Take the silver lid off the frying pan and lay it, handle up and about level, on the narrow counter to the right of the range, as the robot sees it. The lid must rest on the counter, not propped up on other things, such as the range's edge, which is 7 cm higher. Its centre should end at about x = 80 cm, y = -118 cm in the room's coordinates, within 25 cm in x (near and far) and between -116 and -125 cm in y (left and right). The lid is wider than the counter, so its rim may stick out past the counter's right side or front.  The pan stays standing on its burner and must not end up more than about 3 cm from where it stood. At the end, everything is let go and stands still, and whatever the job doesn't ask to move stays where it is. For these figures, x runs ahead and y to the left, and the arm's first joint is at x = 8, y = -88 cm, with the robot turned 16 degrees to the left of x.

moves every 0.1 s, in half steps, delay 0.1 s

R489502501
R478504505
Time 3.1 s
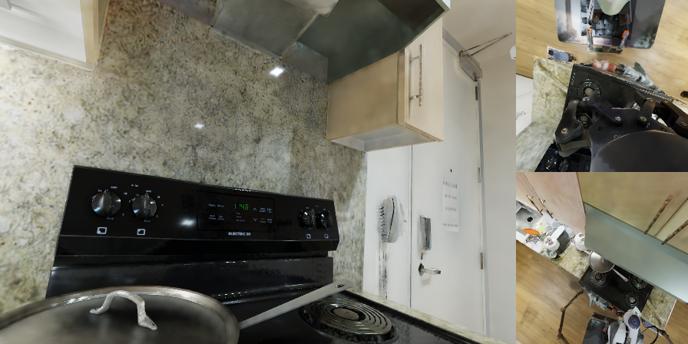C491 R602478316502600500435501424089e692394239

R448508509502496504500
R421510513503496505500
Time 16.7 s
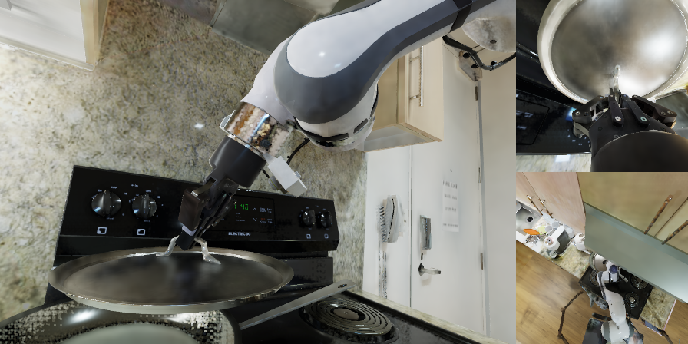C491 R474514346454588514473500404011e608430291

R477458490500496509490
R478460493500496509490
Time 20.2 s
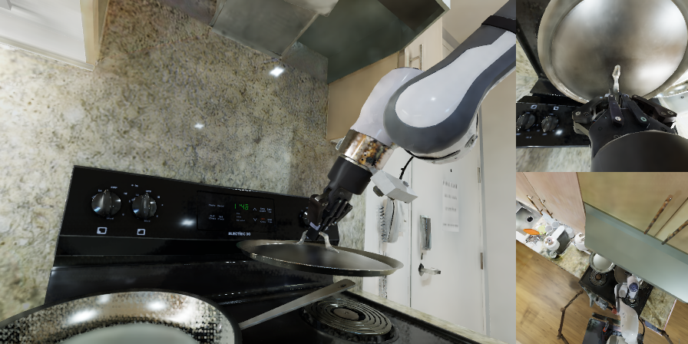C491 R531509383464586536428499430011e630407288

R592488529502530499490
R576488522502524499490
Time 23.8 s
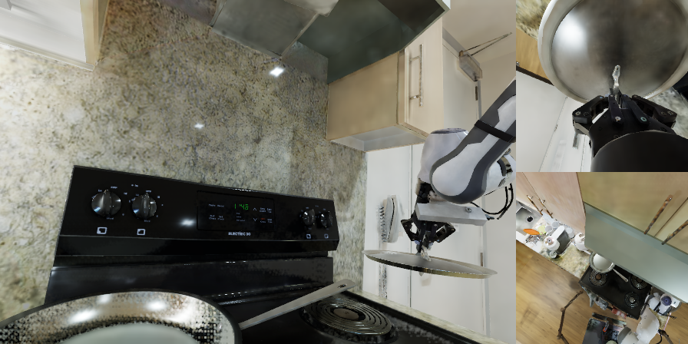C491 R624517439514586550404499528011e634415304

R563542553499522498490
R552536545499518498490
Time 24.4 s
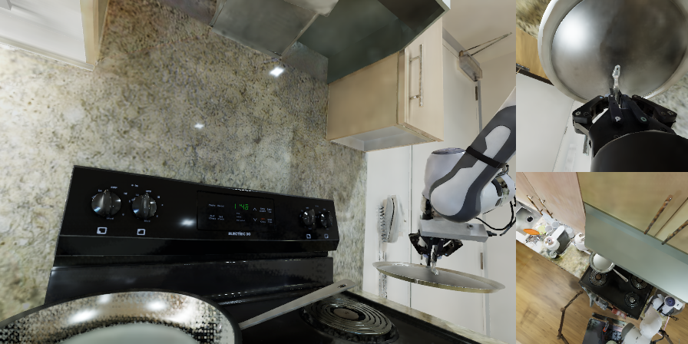C491 R635527446519586547407500536011e634422312

R530560536503508501490
R519568533504506500490
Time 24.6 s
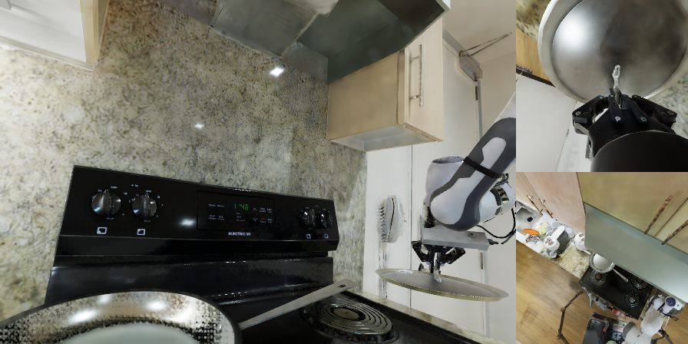C491 R639533448520587546408501539011e634427315

R516580530505504502490
R514564527
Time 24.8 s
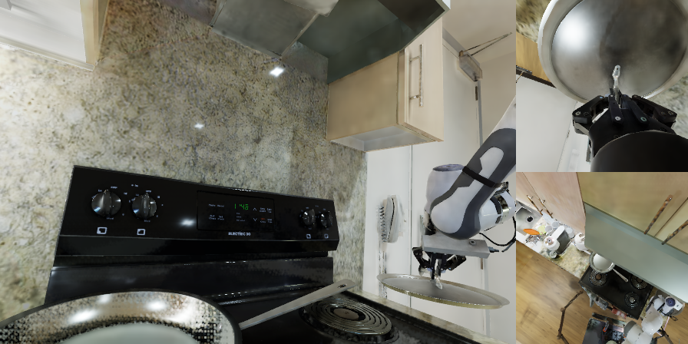C491 R639537449520587546408501539011e634429317

R510568524
R506564521
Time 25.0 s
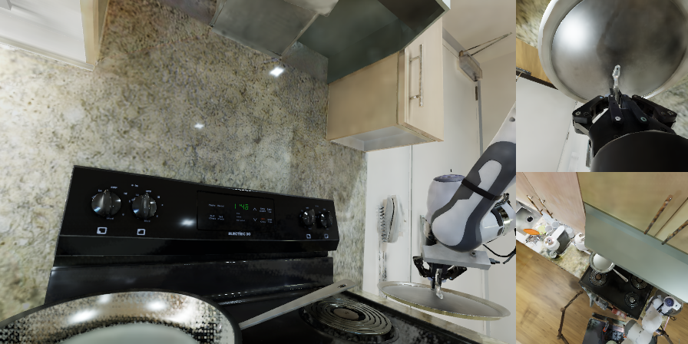C491 R640543449520587546408501539011e634433319

R503560519
R502542517
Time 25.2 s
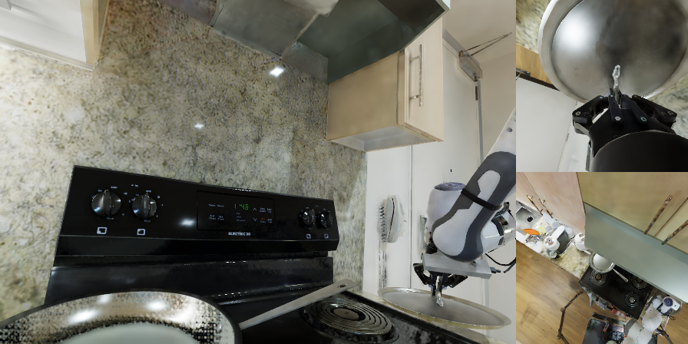C491 R640548450520586546408501539011e633436321

R502536517
R504530516
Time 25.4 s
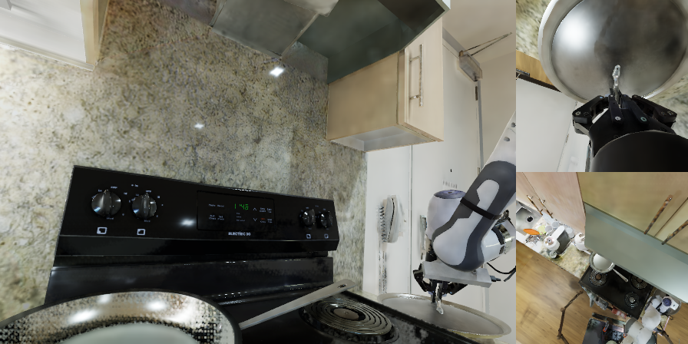C491 R640554450520586546408501539011e633439322

R504526516
R506522515
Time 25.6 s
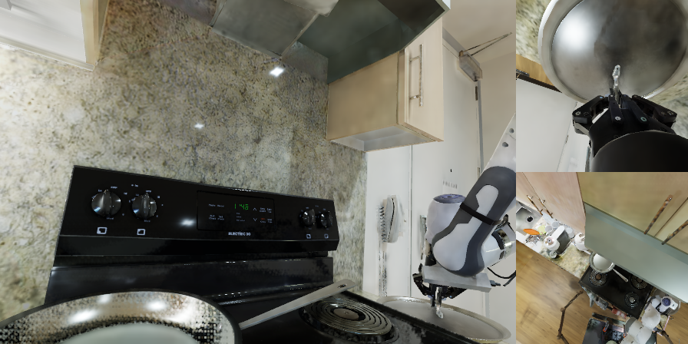C491 R640555450520586546408501539011e633441323

R506518515
R506516515
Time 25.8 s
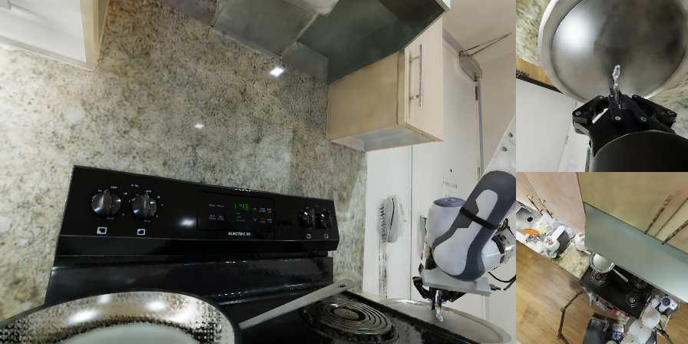C491 R640558450520586546408501539011e632443324

R505514513
R505512513
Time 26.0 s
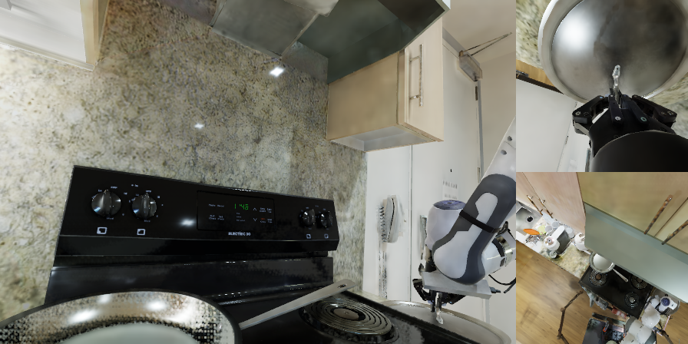C491 R640559450520586546408501539011e632443324

R505512513
R504512512
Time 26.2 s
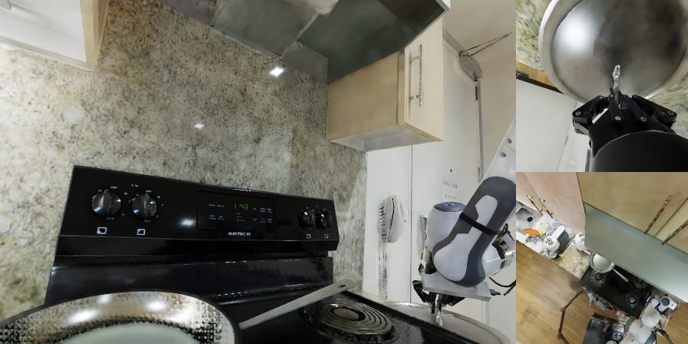C491 R640560450520586547408501539011e632444324

R504510512
R505508509
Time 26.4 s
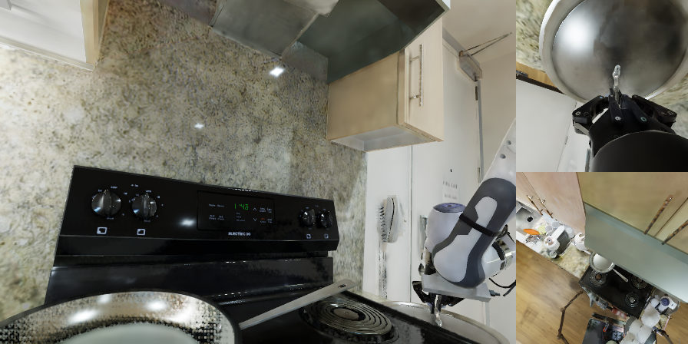C491 R640560451520586547408500539011e632445324

R505508509
R505508506
